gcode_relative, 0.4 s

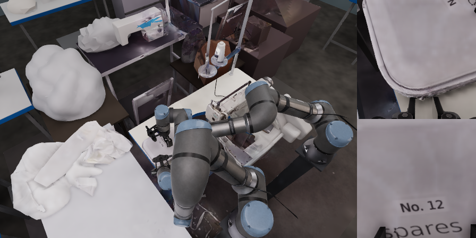R 627 307 65, 0 1 -100, 100 -9 0, 88. L 507 417 40, 53 -22 -82, -39 -92 0, 22. Camera 66 626 1201, 46 -35 -81, -62 -79 -1

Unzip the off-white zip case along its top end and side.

T1 G91 G1 X0.0 Y0.0 Z0.0 A0.0 B0.0 C0.0 S87.5
T2 G91 G1 X-3.7 Y-19.9 Z0.6 A-0.4 B0.0 C9.5 S21.2
